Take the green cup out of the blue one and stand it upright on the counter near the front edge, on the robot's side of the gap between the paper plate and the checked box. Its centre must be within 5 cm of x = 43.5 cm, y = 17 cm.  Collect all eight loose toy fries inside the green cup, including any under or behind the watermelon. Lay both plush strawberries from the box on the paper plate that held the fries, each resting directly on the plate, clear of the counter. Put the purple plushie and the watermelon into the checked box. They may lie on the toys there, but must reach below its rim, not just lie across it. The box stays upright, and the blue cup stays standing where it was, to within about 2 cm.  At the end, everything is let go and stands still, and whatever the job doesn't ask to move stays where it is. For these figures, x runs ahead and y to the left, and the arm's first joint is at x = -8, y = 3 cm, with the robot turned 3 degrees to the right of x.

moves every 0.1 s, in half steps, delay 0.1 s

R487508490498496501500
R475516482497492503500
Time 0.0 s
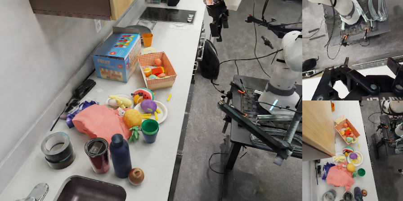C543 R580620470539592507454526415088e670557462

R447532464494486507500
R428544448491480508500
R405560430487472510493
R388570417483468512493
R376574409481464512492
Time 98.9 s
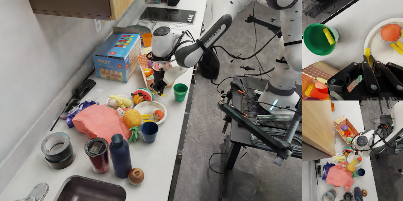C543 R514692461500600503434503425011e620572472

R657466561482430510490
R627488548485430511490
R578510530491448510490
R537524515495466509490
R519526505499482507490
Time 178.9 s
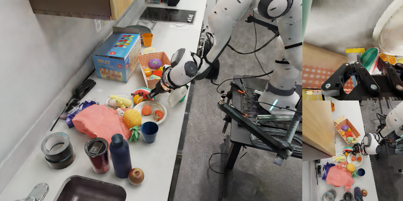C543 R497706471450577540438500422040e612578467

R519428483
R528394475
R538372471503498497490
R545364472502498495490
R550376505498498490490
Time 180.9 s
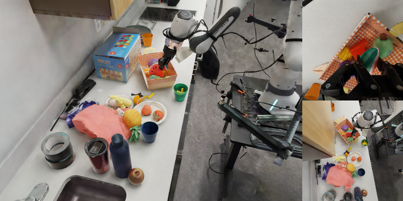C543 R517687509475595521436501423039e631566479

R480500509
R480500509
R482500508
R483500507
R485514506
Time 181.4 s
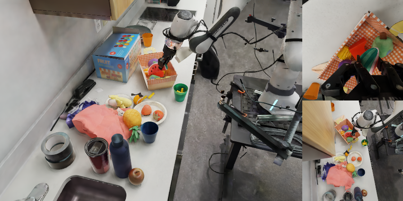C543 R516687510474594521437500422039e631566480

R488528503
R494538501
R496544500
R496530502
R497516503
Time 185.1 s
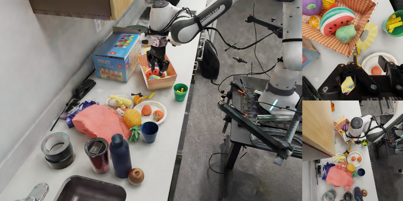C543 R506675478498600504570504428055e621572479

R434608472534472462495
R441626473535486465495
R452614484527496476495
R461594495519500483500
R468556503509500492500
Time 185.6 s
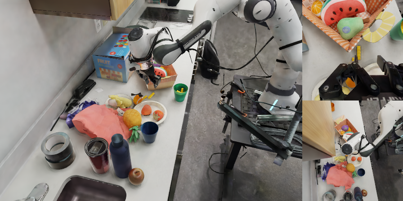C543 R501693474519594527581500442050e601591475

R475526507
R477506503
R483500501
R486502497
R489506496
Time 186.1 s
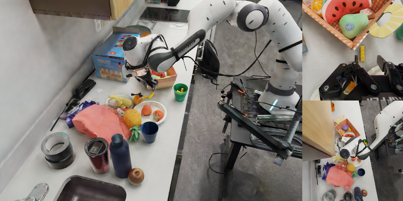C543 R498697475522593531581500441049e596598473

R493510494
R496510495
R497506497
R497502497
hold
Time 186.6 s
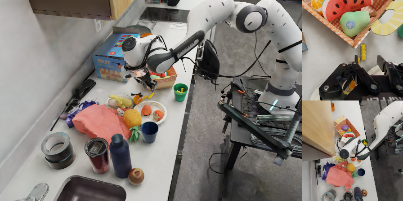C543 R497698475522593530581500442049e596599473

hold
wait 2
R503500497
R503500497
R504500498
hold
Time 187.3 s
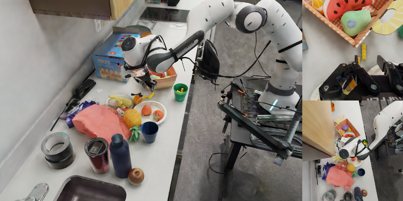C543 R497698475522593530581500442049e596600473

hold
hold
R506514504500500500480
R508526508500500500480
R513548514500500500483
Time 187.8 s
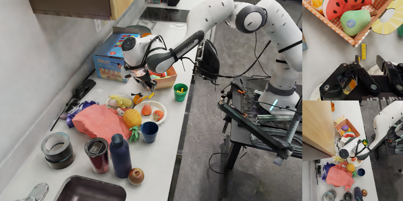C543 R497699474522593529581499442042e596600473

R513566520498500501492
R512566523
R512560523
R507538517
R502520510
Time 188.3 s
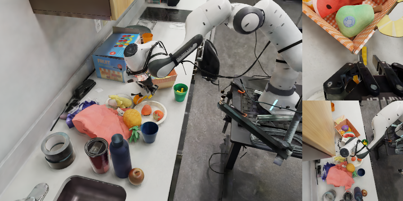C543 R500708477523593528581497442029e595601474

R499508507
R498504505
R498502505
R498502505
R501510508
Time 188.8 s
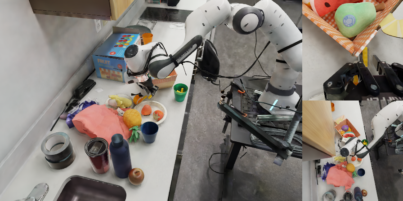C543 R500710477523593527581497442029e595602475

R505516511
R507518512
R507520512
R505514511
R501508508
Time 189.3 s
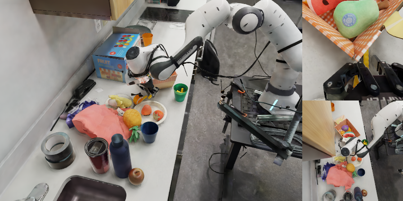C543 R500713478522594528582498442029e595602475

R500502504
hold
hold
hold
R499500503503500501471
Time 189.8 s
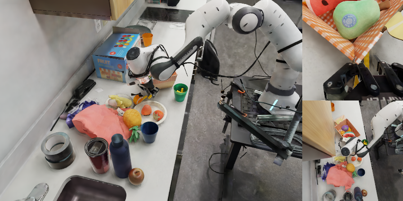C543 R500713479522593528582498442029e595602476

R500500500503500501471
R500500500501500502474
R501500497500500500483
R501500497500500500489
R501500497500500500489
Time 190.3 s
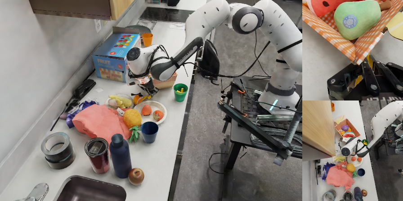C543 R500713479521593529581499442012e595602476

R501500497500500500489
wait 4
R501494497
R500490496
R499490498
R500490500
R501490502
R502492504
R502492504
R502492504
R502492504
R502494504
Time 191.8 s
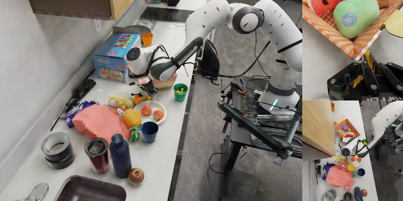C543 R500713478521593529582500442011e595602476

R503496503
R503498503
R503500503
R503500503
hold
hold
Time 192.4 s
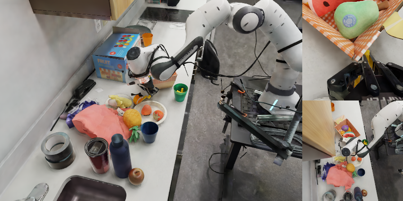C543 R500712478521593529582500442011e595601475

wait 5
R499482494
R499464487
R500428474
R501398461
R501366445
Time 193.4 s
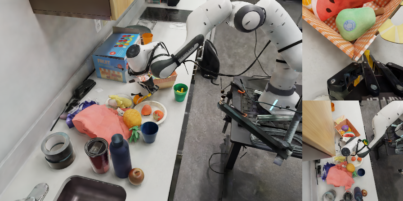C543 R500707478522593530581500442011e596599475

R500346439
R508362447497522508490
R517388458496546517490
R555430481496574526490
R593462499496590530490
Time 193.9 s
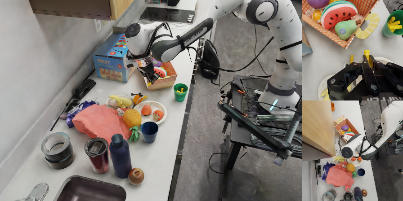C543 R502681469520594527572504431011e604588472

R639494519496592532490
R670512532498590531490
R687528535499592533490
R697542533499594533490
R666554522500588530490
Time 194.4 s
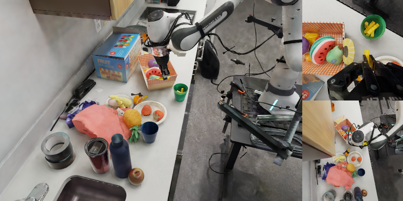C543 R521679472513598514521511403011e623570474

R628556515501580528490
R571544504501556522490
R530532498499536518490
R508520494497520512490
R504514494498510510490
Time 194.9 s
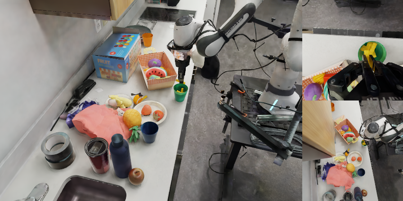C543 R540688476506599511479512403011e639562471

R498506494499506507490
R496500495499502507490
R491496495499502507490
R489494496498500505490
R489494496
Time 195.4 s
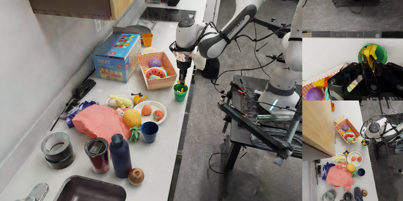C543 R542690476505599510476511404011e640561471

R489496496
R491508495
R494518496
R498530496
R499538498
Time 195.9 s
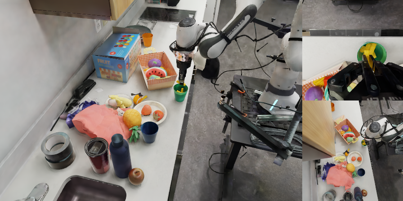C543 R541690475503599510476510404011e640561471

R495544498
R493546499
R490536502
R491526504
R489518505504500500514
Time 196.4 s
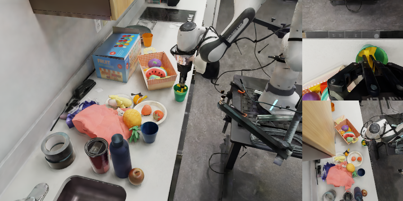C543 R542695474503600508475509404011e638562472

R489512505504500500507
R489512505504498500507
R491512504
R492512501
R491508499
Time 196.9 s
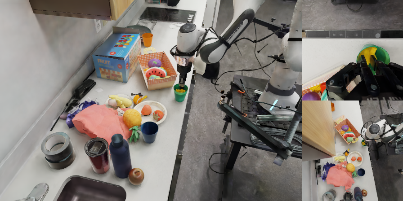C543 R542696475503599510475510404018e637562472

R491504499
R493500499
R493498499
R497498499
hold
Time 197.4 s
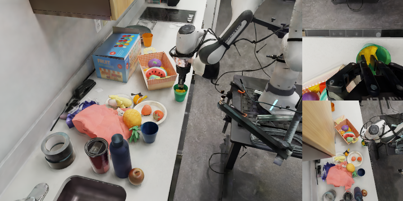C543 R540697475503599510476510404018e636563473

hold
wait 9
R506480499
R508460499
R502436495499492498500
R497418488497484497500
